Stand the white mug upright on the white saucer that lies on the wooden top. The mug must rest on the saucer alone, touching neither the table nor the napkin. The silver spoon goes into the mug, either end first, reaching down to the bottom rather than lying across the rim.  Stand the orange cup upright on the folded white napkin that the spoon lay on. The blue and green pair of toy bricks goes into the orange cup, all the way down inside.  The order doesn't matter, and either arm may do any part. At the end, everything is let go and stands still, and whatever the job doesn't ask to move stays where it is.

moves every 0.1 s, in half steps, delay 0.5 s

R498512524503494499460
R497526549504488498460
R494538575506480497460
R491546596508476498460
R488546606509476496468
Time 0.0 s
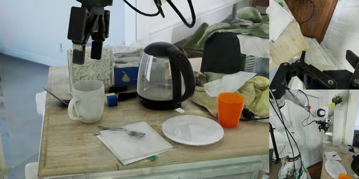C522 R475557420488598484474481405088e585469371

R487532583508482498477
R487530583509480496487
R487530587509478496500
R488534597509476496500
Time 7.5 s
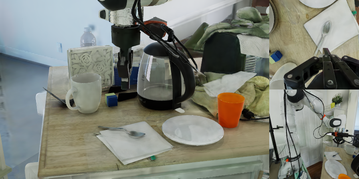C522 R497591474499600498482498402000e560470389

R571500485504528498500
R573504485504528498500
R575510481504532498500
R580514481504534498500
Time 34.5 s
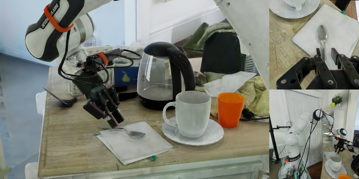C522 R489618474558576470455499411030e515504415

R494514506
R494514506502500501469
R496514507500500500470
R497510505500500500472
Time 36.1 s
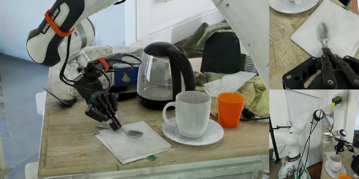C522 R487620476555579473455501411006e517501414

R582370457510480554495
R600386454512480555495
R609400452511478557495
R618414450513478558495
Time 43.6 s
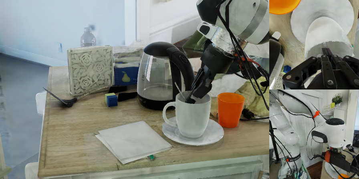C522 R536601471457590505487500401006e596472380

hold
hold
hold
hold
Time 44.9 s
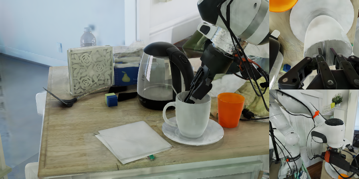C522 R536601471455589506487500401023e597472379

R603456513497520461500
R604482511496520463500
R602508510493518464500
R590522508493516464500
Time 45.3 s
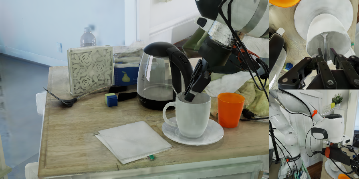C522 R538593472464593509485504401032e595472373

R580528509492516465500
R571530509492514470500
R557524510493512475500
R551522511495510476500
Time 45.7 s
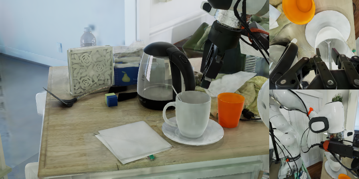C522 R550588475479597514478509403032e592471365

R544520512496510479500
R540520511496510479500
R537518512498510480500
R537518512497508482500
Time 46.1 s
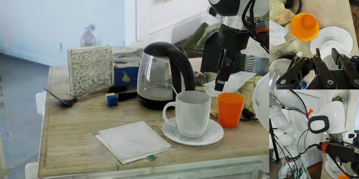C522 R559591476490599513475510404032e589470366

R535516511498508483500
R535516511498508483500
R531514511497508485500
R525510509498508487500
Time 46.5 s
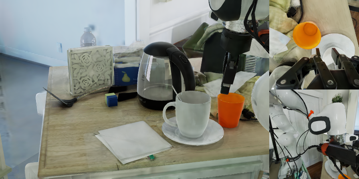C522 R563593476495599512474511404032e587470367

R520508509498506487500
R518506508500506488500
R519504507500506488500
R519504507499506490500
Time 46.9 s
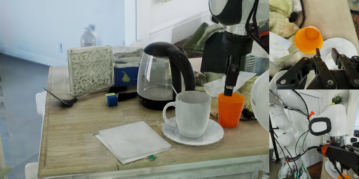C522 R565595477498599512473511404032e585469369

R516504505498506492500
R510504503499504495500
R506502501
hold
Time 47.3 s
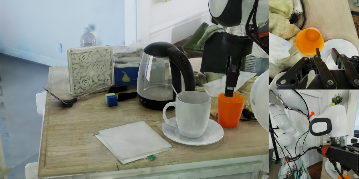C522 R566595477500599513472512405032e584469370

hold
hold
hold
hold
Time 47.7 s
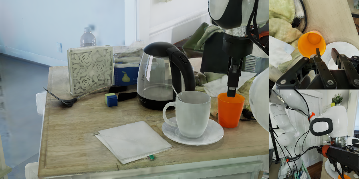C522 R568596478503599512471513405032e583469371

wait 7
R499524497
R499548497
R498564499
R497574501
R495566504
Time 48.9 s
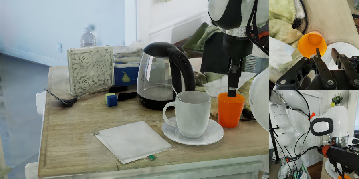C522 R568596478504599512470513405032e582469372

R493556505
R492542507
R492532507
R492524507
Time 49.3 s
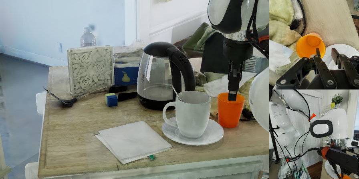C522 R569601477505599511470512405032e580468375

R492518507
R493514505
R493514505
R493512505502498504468
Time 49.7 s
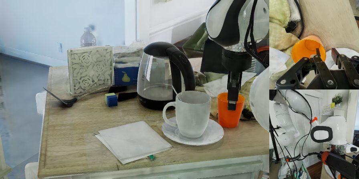C522 R569606477506599511470512405032e578468379

R494512503501498503468
R496510502501498503470
R497506501500498500480
R500502500500498500490
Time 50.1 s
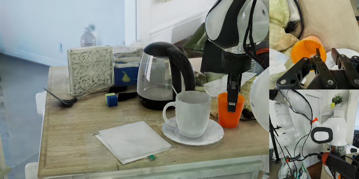C522 R568607477505599511470512405031e577468381

hold
R499492497
R499484497
R499466497
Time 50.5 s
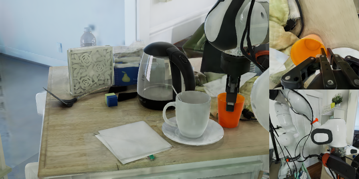C522 R568608478504599512471512405004e577468382

R499448497
R498406496
R498368496
R498334496
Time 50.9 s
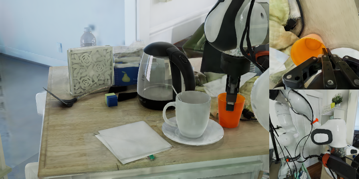C522 R567607478503599512471512405004e578468380

R500316493
R508358491502506497497
R492366482503508495497
R477370473500508493497
R454388467501508491497
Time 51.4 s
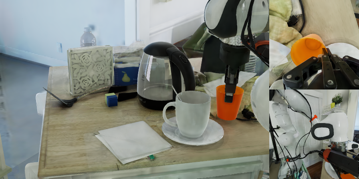C522 R565596478502599511473511404004e582469373

R441404466501508491497
R430424462500508493497
R447446467499508495497
R443460467498508496497
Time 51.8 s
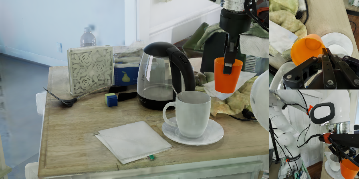C522 R562577477500599511473511404004e588471361

R438470467498508496497
R427474463498508496497
R440476468499508495497
R438478467499510495497
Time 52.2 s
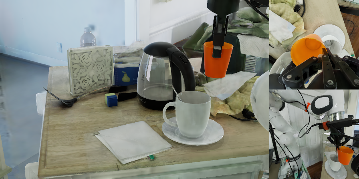C522 R551566473502599513474513404004e590473355

R435480465499510495497
R426482464499510495497
R439482470499508495497
R438488471499508495497
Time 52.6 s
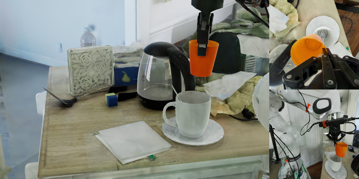C522 R540565469501599512475512404004e590473355

R434494471499510495497
R425498471499510495497
R437498477500508493497
R437510482500508493497
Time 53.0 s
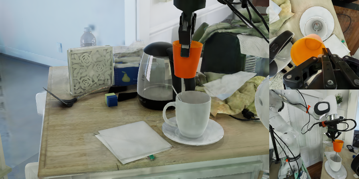C522 R527564463501599512474512404004e589472356

R435524485500508496497
R427534483502510497497
R440530488502508497497
R449544489502508497497
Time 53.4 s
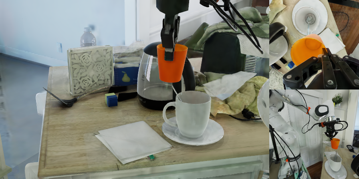C522 R518565458501599511474511404004e588472357

R456558493502508497497
R458572492502508497497
R468562491502508497497
R473570491501508498497
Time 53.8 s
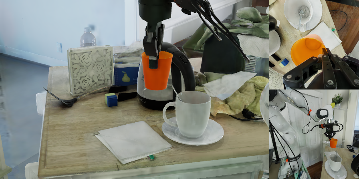C522 R509570455502599511474511404004e584470361

R476574493501508498497
R477582492503508499497
R482570492501508498497
R483566493502506497497
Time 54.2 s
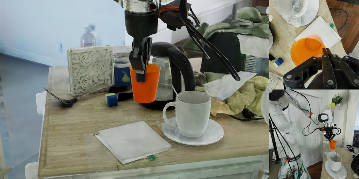C522 R503580453503599511474511404004e578469366

R484556495502506497497
R486550496504506498497
R488544497504506498497
R490536497504504498497
